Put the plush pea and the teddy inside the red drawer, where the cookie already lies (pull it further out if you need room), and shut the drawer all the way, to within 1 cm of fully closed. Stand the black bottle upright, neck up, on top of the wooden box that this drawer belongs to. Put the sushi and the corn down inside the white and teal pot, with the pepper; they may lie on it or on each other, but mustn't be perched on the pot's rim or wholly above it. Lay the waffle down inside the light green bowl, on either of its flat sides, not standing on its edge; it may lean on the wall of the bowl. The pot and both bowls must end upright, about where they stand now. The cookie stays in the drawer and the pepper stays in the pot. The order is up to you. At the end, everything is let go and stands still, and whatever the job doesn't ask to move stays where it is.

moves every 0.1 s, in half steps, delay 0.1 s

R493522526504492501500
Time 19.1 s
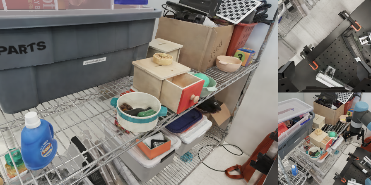C531 R573488307498600502600502501085

R486546550511482504500
R476582591518468507500
R468614621524458507500
R462636643528450508500
R459648656531444510500
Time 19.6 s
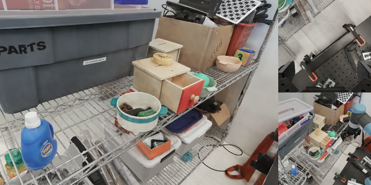C531 R570496317495599509599504512085

R458654660533442510500
R456658662533440510500
R456660662533440510500
R456660662533440510500
R460650651531444510500
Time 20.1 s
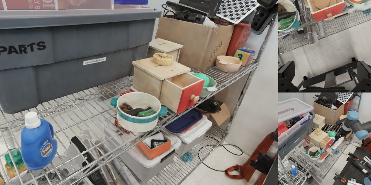C531 R563517342484596523591505542085

R461642639528448508500
R472614610522458508500
R478592582517468505500
R486562552511480504500
R492538530507488503500
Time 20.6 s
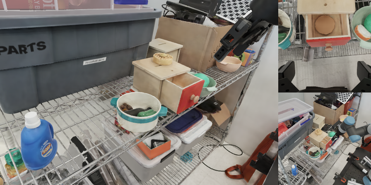C531 R558536362474591531577501564085

R497522515502494502500
R499512506
R500506502
R500504500
hold
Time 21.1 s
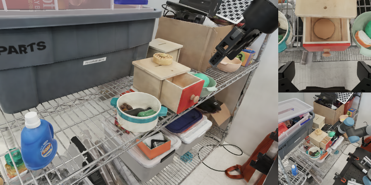C531 R557540365472591531575500566085

hold
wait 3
R482522522490498490460
R462542543479498480460
R439568570467498468460
R418588588457498460490
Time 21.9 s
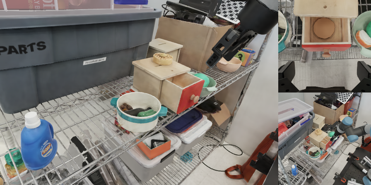C531 R556542367475593528574500567081

R423600583459498461467
R431604572462498465481
R454606544475498477495
R474604524485498485500
R499580496492500491500
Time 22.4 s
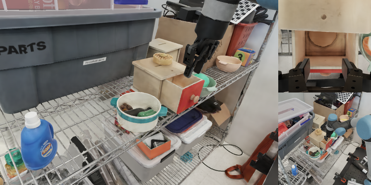C531 R546556378491599509574500568045

R517556476495500495500
R529532463
R538518455
R531510463
R523504473
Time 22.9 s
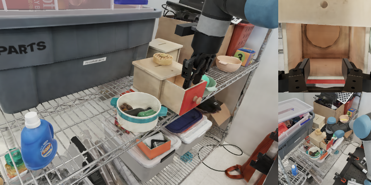C531 R548565376494600506574500568045

R515500483
R508498490
R505498495
R504496497
R502496498
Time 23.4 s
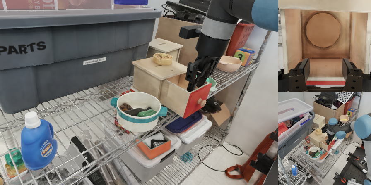C531 R550565373494600506574500568045

hold
hold
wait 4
R495472503
R491442504
R469434496495526503490
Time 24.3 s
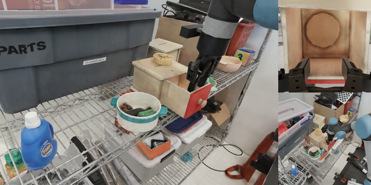C531 R550564373494600506574500568045

R448434486487550505490
R423454473477580507490
R404474463471600508490
R393490457467614509494
R386502452463622510500
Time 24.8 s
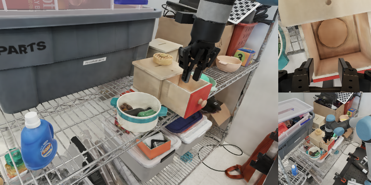C531 R542556370493600500590507544035

R381510449461626510500
R381514447461626510500
R379516448461626510500
R379516448461626510500
R384516451461624510500
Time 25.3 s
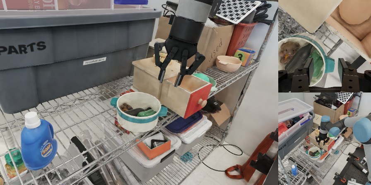C531 R525556363483598489597514478035

R386516452463620510500
R406514460469600508500
R424512469475580507500
R448510478483552506500
R468510484488532502500
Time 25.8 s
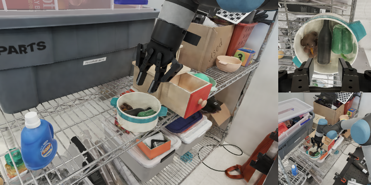C531 R510558357471595486568511428035

R483510489492516502500
R492510493494508501500
R495508495
R497508496
R499508496
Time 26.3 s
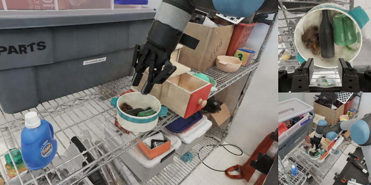C531 R507558356468594486560509421035

R500506498
hold
hold
hold
hold
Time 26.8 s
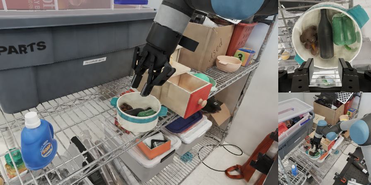C531 R506559355468593485560508420035

hold
R489524494505496495500
R477552488508492490500
R468574484512490487500
R461586481513488485500
R466580485510490488500
R473568489509494492500
R480558494505496495500
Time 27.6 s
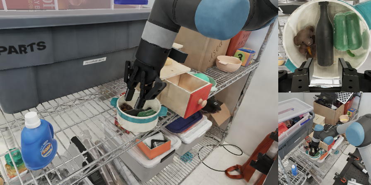C531 R502569352474596488565507424035

R485552497
R487548499
R490546500
R492532502
R494522501
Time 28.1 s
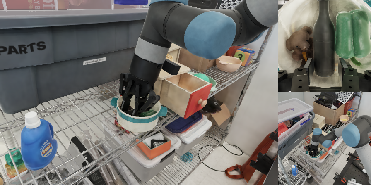C531 R501578351476596489566507425035

R495510503500502502465
R496504503500502502465
R496502503500500500465
hold
R498502502500500500471
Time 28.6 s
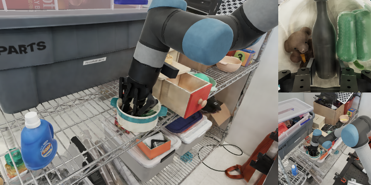C531 R500580352476596489566508425028

R498500502500500500473
R500500500500500500473
R500500500500500500473
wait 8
R500468500
R500436500
R497394496
R491360494
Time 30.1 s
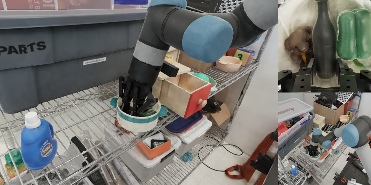C531 R500578351476596488566507425027

R495344505509500494490
R499338515514500489490
R514368538538498466490
R528400557560496443490
R545432580576494425490
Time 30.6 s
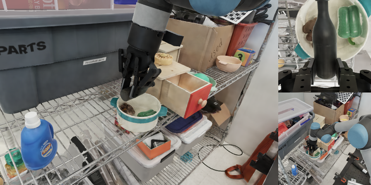C531 R500558353482598494566507425027

R557454598588494412490
R564464611595494407490
R567472617599494404490
R568474619600494404490
R567476617600494404490
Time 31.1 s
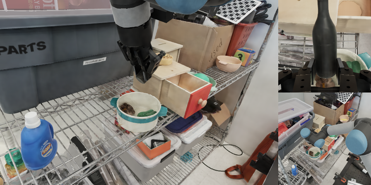C531 R509553367526589537572508431027

R564476611597494404490
R563478607593494407490
R552480585577494421490
R542484567562496436490
R530488539542500457490
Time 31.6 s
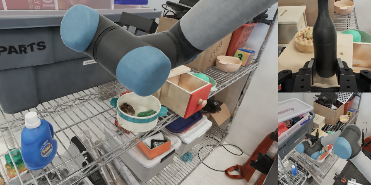C531 R519550385556541572578504438027

R519492521525500474490
R512494510514502487490
R507496505507502494490
R503496504
R503498504
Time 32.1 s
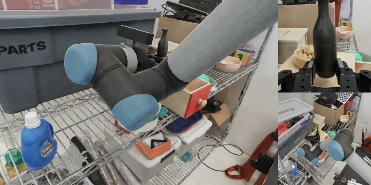C531 R522550388560522577579501438027

hold
hold
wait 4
R495514495
R492530489503500504490
R492538489
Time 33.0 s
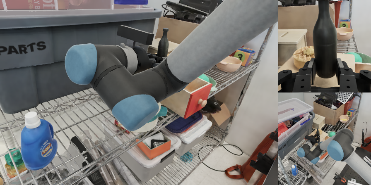C531 R522549389561521577578501438027

R492542489
R494532493
R495522495
R497512496500500500521
R497506496500500500521
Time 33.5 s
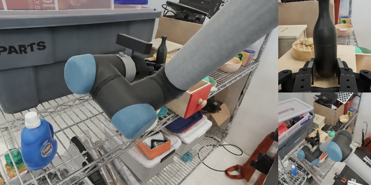C531 R521555388561521577578503437027

R497502496500500500521
R497502496500500500521
R498502498500500500521
R498500498500500500508
hold
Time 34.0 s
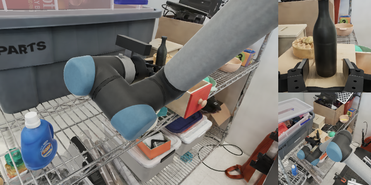C531 R521555388561521577578503437048

hold
hold
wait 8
R483490479
R483490479
R484490481
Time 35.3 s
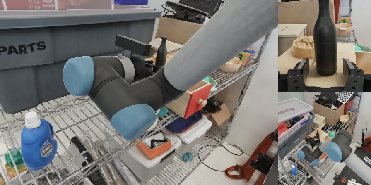C531 R521555387561521577578503437048

R491492486
R496496491
R499498494
R499498496
hold
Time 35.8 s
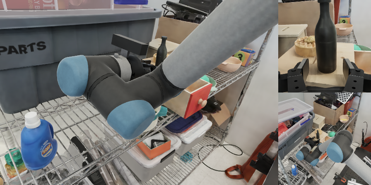C531 R519554385561521577578503437048

hold
hold
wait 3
R486492482483492506500
R470482463466486513500
R455488442442476524500
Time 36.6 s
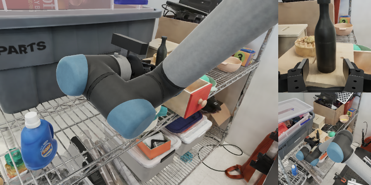C531 R518554384560523577578503438048

R446494425423470532500
R443516412406462538465
R443534404394458542465
R444546399387456546465
R446554397383454547490
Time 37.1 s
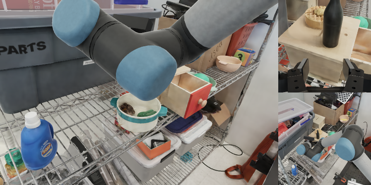C531 R511554374541561568588494452044

R446554397383456549472
R448554398385456548486
R455544413402462541500
R465534430419470535500
R474518454446480524500
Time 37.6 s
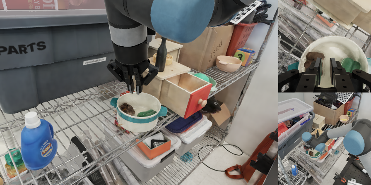C531 R503563359511596525597494477013

R485508475466488515500
R489502488484494510500
R495500497493496506500
R496498501
R498498502
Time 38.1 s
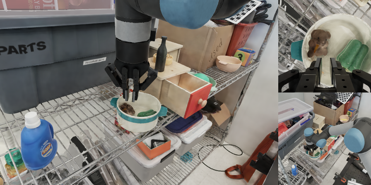C531 R501565354502600508599499485013

R499498504
hold
hold
hold
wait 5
R500524512495488505500
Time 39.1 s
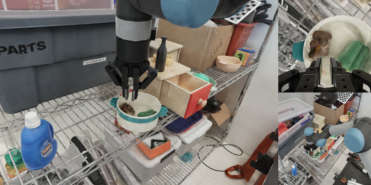C531 R501565355501600507599500485013

R501546526488476511500
R501560533486472513500
R501570535486470513500
R501568524490478510500
R501566516493484508500
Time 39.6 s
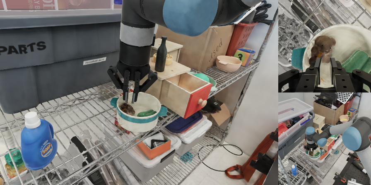C531 R501570359496600503600504496013

R500550508495492503500
R500536502496496503500
R513524501498498498500
R523516503499498494500
R533512503498498492500
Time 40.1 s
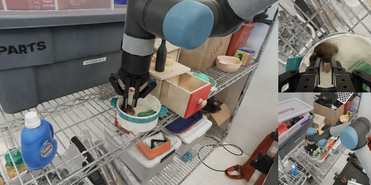C531 R501576361494600501600506500013

R542512504498500488500
R546510503498500488500
R548508504498500488500
R539506502498500490500
R529504500499500494500
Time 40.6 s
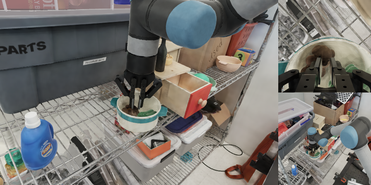C531 R506577362498600501600502500013

R517484494503500495534
R509464492510500498534
R501448485538502498534
R496438480565504499534
R494444479573506499527
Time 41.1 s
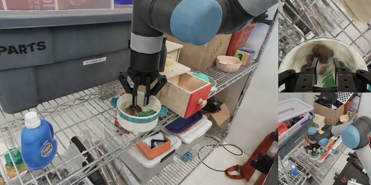C531 R508573362500600507600500500027

R494448479573506499513
R496464482553504499500
R499476486535502499500
R500488488518502500500
R500496492508500500500
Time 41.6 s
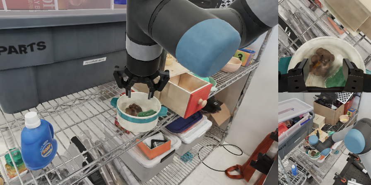C531 R507566360502592538600499498047

R501500494
R501502494
R503502493
R501502496
hold
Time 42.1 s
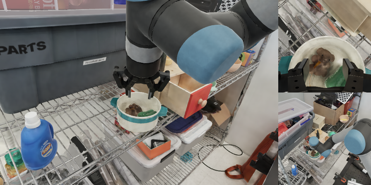C531 R507566359501591541600500497047

hold
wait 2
R494524509506490507500
R486548521513480512500
R485566528513480514500
R490576531513482512500
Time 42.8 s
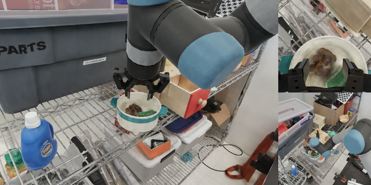C531 R507567360499591542600501500047

R495574527508488507500
R501570526505494503500
R504562522
R506554519
R505540513
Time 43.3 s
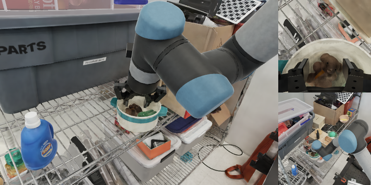C531 R505577364492588546600506507047

R504528509
R502518508500500500460
R501512506500500500460
R501508504500500500460
R501504504
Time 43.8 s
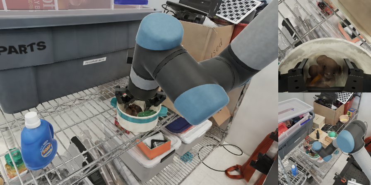C531 R506581365492588546600506507044

R500502502500500500460
R500502500500500500464
R502502498498500500464
R502502498498500500464
R501502496
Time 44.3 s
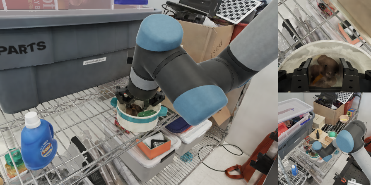C531 R505582366491588547600506508036

R501502496
R501502496
R501502496
R501502496
R501502496
R503502495
R503502495
R503502495
R503502495
R503502495
R503502493
R503502493
R503502493
R503502493
R503502493
R503502493
R504470489
R505440485
R514406477500498498490
R523380471500496498467
R560366463504482499467
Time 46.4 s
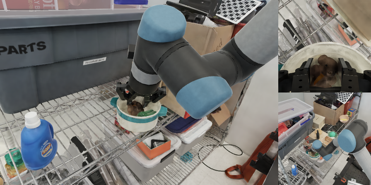C531 R506576365491588546600506508033

R593358458506470499467
R632364475510450498490
R660372493514436497490
R674394529516426497490
R680410561518420498490
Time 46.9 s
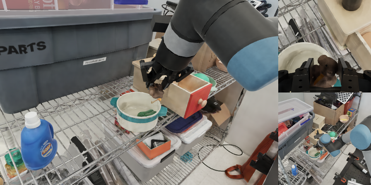C531 R521557362483587546596505526033

R651454587518426498490
R622492607516434499490
R576538599512452500490
R536574586508470500490
R506584570504484499490
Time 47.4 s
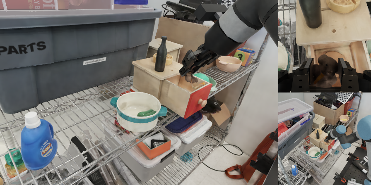C531 R541552374468584544582501557033

R486584558502492500490
R476572550
R469558545
R474540532500500500514
R482524520500500500510
